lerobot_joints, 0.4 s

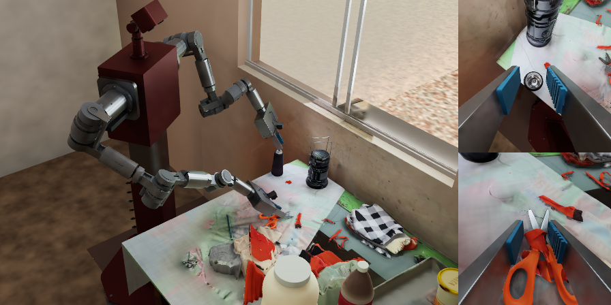R joints 150 -95 -17 47 27 -26 -122, 550 -5 27, 59 41 -69, 63 -78 7, 32. L joints -108 -95 134 -113 14 110 -44, 470 259 159, 49 5 -87, 12 -99 1, 33. Camera 881 -1473 1324, -28 77 -56, 94 34 0
{"right_j1.pos": 150.0, "right_j2.pos": -95.3, "right_j3.pos": -16.6, "right_j4.pos": 47.4, "right_j5.pos": 27.0, "right_j6.pos": -25.7, "right_j7.pos": -121.9, "right_grip.pos": 44, "left_j1.pos": -108.4, "left_j2.pos": -94.8, "left_j3.pos": 133.7, "left_j4.pos": -113.5, "left_j5.pos": 14.3, "left_j6.pos": 110.1, "left_j7.pos": -44.2, "left_grip.pos": 44}

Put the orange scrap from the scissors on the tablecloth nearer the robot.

{"right_j1.pos": 150.0, "right_j2.pos": -95.3, "right_j3.pos": -16.6, "right_j4.pos": 47.4, "right_j5.pos": 27.0, "right_j6.pos": -25.7, "right_j7.pos": -121.9, "right_grip.pos": 35, "left_j1.pos": -108.4, "left_j2.pos": -94.8, "left_j3.pos": 133.7, "left_j4.pos": -113.5, "left_j5.pos": 14.3, "left_j6.pos": 110.1, "left_j7.pos": -44.2, "left_grip.pos": 43}
